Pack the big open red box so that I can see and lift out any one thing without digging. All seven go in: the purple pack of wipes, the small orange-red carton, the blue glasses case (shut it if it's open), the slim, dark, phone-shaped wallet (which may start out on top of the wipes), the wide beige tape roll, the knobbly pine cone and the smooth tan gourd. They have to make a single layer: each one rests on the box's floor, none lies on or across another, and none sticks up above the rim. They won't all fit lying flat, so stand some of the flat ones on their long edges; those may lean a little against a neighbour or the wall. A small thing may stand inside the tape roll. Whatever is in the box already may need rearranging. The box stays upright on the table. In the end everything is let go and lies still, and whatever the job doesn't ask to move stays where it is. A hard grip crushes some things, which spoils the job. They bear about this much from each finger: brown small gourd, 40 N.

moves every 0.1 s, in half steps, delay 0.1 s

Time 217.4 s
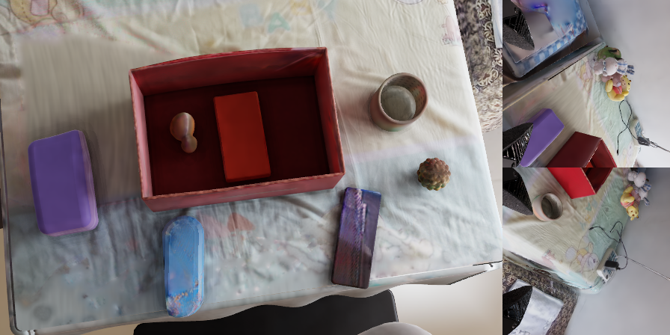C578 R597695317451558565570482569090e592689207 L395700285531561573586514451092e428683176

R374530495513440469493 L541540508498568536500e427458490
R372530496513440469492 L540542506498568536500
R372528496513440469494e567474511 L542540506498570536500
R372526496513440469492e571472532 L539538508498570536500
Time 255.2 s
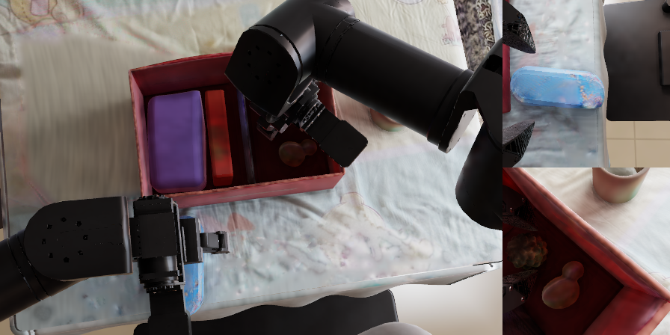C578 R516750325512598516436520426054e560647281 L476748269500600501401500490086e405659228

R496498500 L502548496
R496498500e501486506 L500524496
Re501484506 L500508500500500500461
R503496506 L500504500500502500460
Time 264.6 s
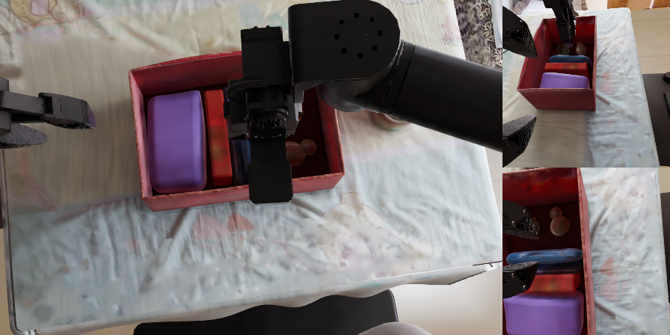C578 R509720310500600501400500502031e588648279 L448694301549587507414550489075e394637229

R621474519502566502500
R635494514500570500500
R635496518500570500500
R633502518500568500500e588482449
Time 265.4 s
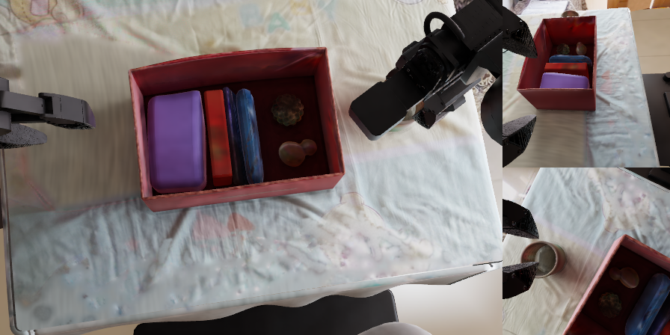C578 R560723319500600502447498585034e621645262 L448694301549587507414550489075e394637229

R528548499498512500500
R506526499
R502510498
R498500500
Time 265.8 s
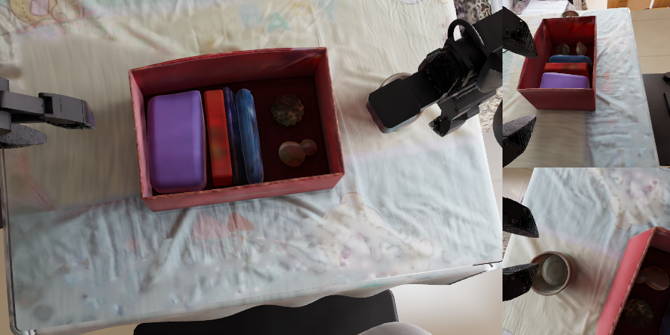C578 R564729319501600501452499587035e622647259 L448694301549587507414550489075e394637229

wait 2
R496518500
R496536500
R498558496
R500568498
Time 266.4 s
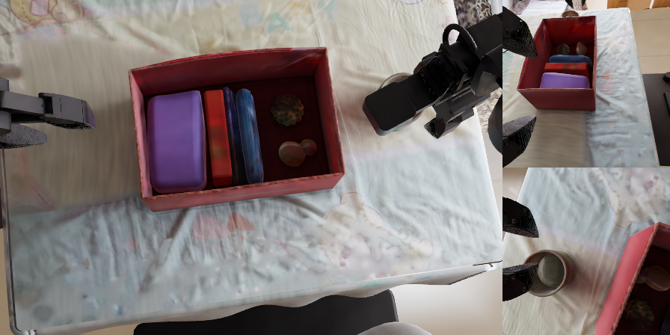C578 R563735319500600502451498587035e621649260 L448694301549587507414550489075e394637229

R502548496
R502524498
R500508502500500500464
R500504500500500500464
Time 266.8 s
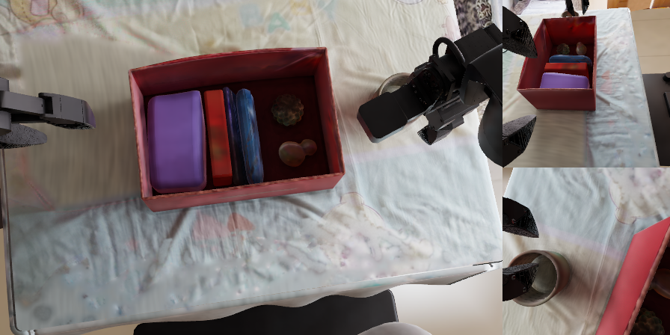C578 R563742319500600501452499587025e619651260 L448694301549587507414550489075e394637229

R502502500500500500475
R502500500500500500494
R502500500500500500494
R502500500500500500494
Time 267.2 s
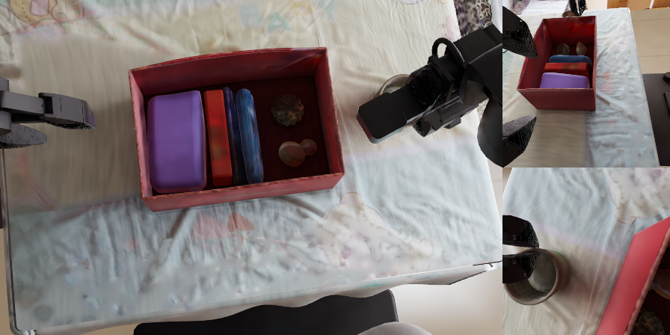C578 R563742319500600501451499587006e620651260 L448694301549587507414550489075e394637229

R500482500
R500464500
R499420506
R501386506
R487368511504502500494
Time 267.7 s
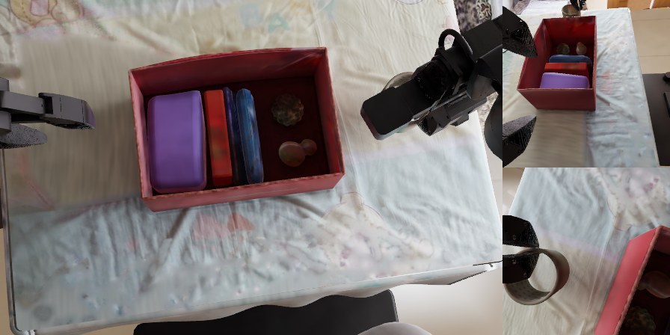C578 R564729318501600500452501587006e621648260 L448694301549587507414550489075e394637229

R475368507504504500494
R431394503504508502494
R397420501504514502494
R368456492502514502494
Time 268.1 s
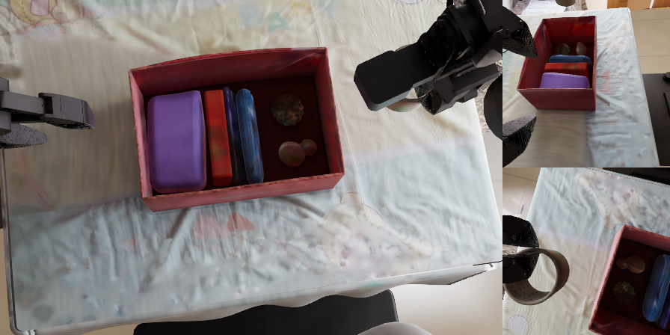C578 R552708318501600500459500591006e615644267 L448694301549587507414550489075e394637229

R364480494502518500494
R370496490500516500494
R376500491502516500494e386484554
R414504497502512500495e417474539
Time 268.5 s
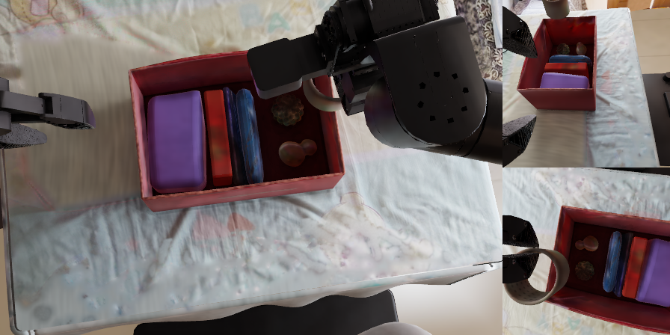C578 R525706315500600500473500596006e596646278 L448694301549587507414550489075e394637229

R446502500502504498495
R479500504
R492498501
R500496504
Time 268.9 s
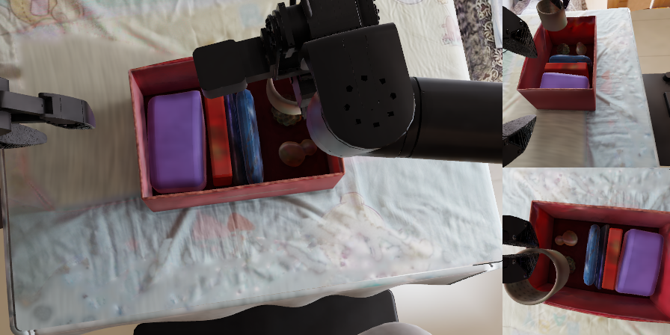C578 R519707315501600501475500597006e587644282 L448694301549587507414550489075e394637229

R500496502
hold
hold
hold
